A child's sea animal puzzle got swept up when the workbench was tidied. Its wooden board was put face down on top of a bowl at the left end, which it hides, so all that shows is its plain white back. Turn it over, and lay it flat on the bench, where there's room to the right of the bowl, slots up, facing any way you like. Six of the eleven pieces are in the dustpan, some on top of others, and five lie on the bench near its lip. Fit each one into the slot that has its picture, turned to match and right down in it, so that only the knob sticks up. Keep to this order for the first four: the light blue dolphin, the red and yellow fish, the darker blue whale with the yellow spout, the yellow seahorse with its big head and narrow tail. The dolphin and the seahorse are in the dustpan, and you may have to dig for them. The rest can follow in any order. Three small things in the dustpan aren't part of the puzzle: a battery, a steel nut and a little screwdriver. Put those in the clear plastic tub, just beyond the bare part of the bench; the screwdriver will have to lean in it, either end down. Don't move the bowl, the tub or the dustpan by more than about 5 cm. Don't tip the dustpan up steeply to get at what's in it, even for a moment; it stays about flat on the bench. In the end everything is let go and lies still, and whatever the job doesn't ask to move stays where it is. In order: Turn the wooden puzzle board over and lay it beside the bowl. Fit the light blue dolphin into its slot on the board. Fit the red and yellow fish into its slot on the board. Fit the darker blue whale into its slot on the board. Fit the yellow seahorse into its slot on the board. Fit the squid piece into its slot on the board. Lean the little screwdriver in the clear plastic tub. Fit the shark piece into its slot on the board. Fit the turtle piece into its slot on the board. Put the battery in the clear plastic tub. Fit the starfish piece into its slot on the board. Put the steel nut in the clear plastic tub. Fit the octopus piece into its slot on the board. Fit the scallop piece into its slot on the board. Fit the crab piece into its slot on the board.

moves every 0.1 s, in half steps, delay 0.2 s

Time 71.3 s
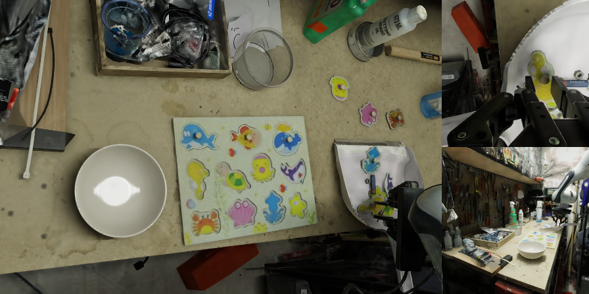C560 R688672256510599514498486599026e599551183

R509516510
R509514510
R509512510
R507508509
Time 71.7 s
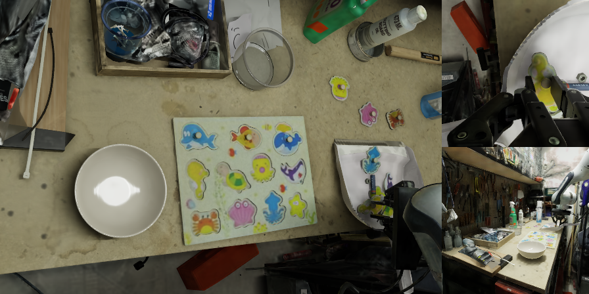C560 R688674256510599514498486599026e600552183

R505506508
R506504507
R504504506
R504504506
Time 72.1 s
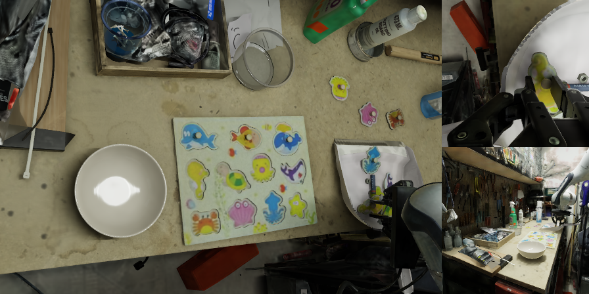C560 R689674257510599514498486599026e601553184

R502504505
R501504503
R497504501
R496504499
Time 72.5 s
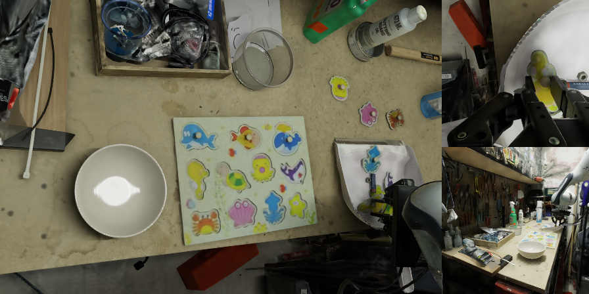C560 R690674258510598514498486599026e601554184

R496504499
R496504499
R496504499
R496502499
hold
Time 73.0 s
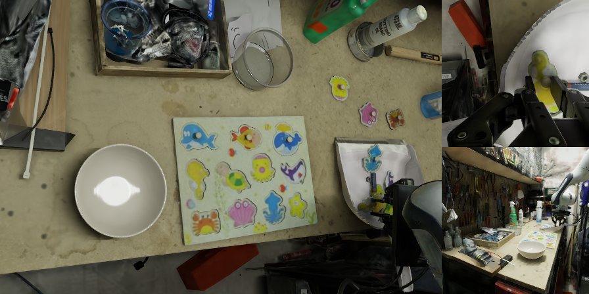C560 R690675258510598514498486599026e601554184

hold
hold
R498480499500502500500
R496462499502506501500
R494446498503514503500
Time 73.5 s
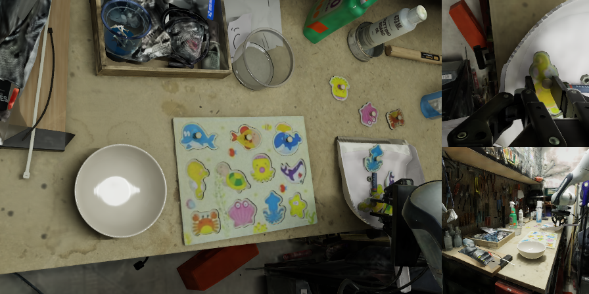C560 R689675258510599514498486599026e601554184

R489434494507522505500
R486440491505522504500
R483450487503520503500
R484470486502514501500
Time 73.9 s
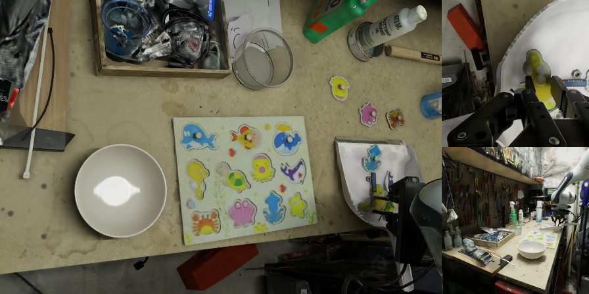C560 R689670259508598516503484599026e601553184

R488488485500512500500
R488500485500508500500
R491506488500508500500
R495510492501508498500
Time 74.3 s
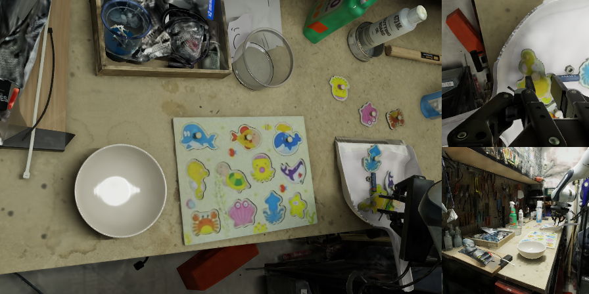C560 R688669259507598516507483598026e600552183

R498512495501506498500
R499512497501506496500
R503510499502506494500
R504504499502506494500
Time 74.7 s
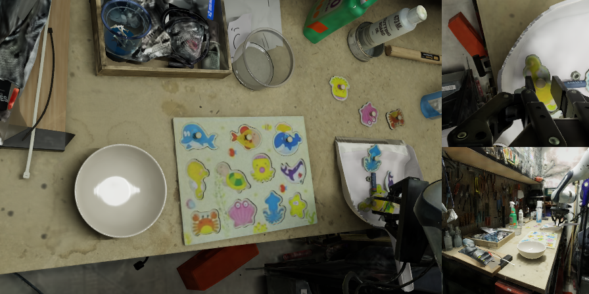C560 R687672258506599515507484598026e600553184

R506502500502506494500
R508502503502506494500
R509500503502506494500
R509500505502506494500
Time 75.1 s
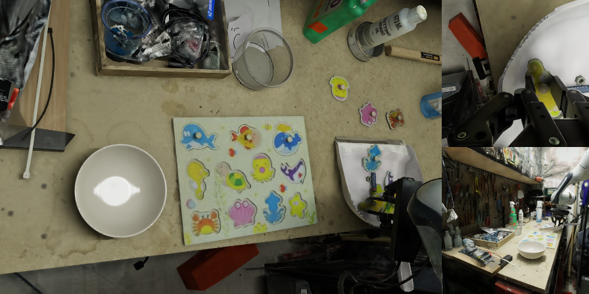C560 R687674258506599515507484599026e601554184

R509500503502506494500
R511500504502506494500
R509500503502506494500
R509498503501506496500
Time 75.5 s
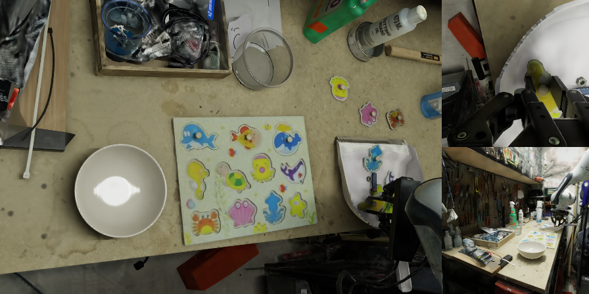C560 R687675259506599515507484598026e601554184

R510496502501506496500
R510496502501506496500
R508496501501506496500
R508496501501506496500
R506498500
R503498497
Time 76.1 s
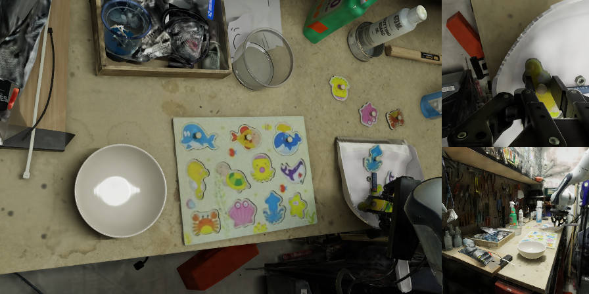C560 R688675259507598516509483598026e601554185

hold
R501498496
R499498497
hold
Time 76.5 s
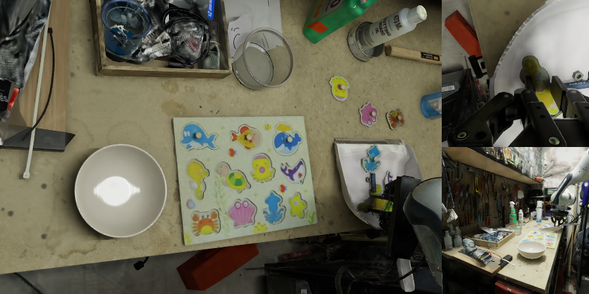C560 R689675259508598516510483598026e601554185

hold
hold
hold
hold
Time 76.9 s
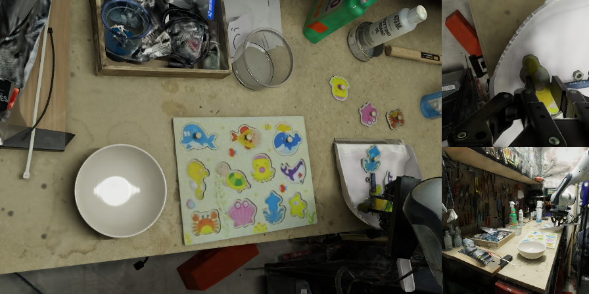C560 R689675259509598516510483598026e601554185

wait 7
R499498497
R499498497
R499498497500500500473
R499498497500500500473
R499498497500500500477
R499496497500500500486
R501496498500500500489
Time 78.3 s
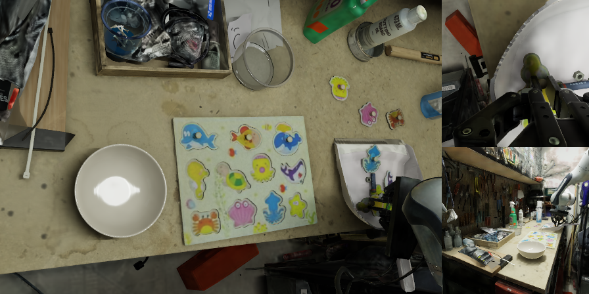C560 R688675259509598516510483598011e601554185

R501498498500500500489
R501498498500500500489
hold
hold
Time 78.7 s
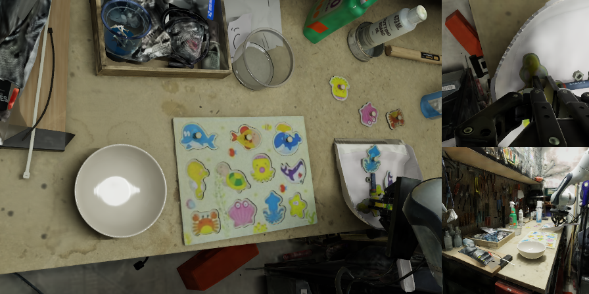C560 R689674259509598516510483598011e600553184

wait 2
R497484503
R493466506
R477438511498494499490
R460416515496488499490
R415412518492474497490
R376416518489462496490
R344440513488450493490
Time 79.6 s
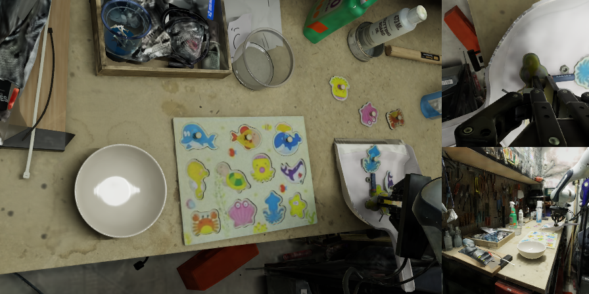C560 R686665262511598516504483599011e596549182

R329462508486442493490
R328484499484434492490
R334498494484430492490
R342506495484426490490
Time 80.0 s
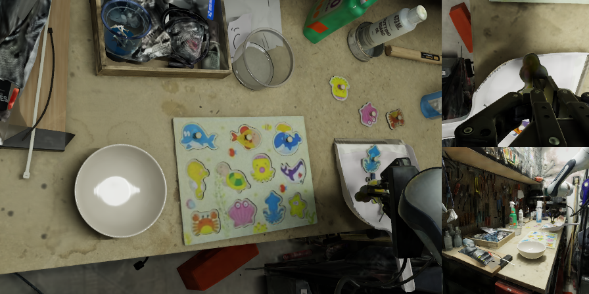C560 R660657265511599511474492596011e584540177

R348510497484426490490
R351512499484424490490
R354512502484424492490
R354514502484424492490
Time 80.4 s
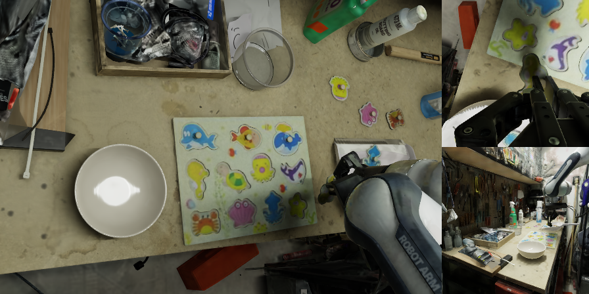C560 R639659265512599507445501584011e577536173

R356516505484424492490
R356518505483426494490
R353520506483428494490
R357524507484436496490
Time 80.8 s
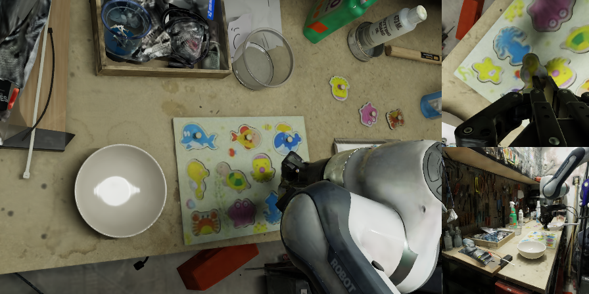C560 R615663266515599502419511557011e571534172

R359526506486440497490
R381526505487452500490
R402526507490460498490
R435528508492472499490
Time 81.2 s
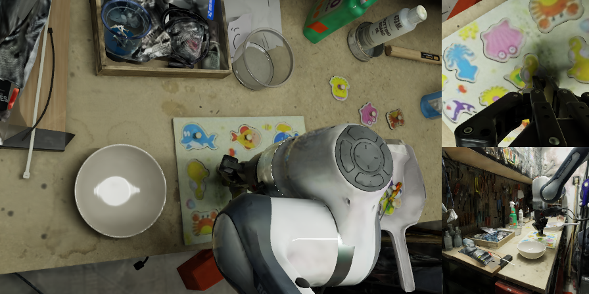C560 R593667266516599500406516530011e566534172

R461534509494480500490
R481528512496488501490
R493522514497492501490
R496514518
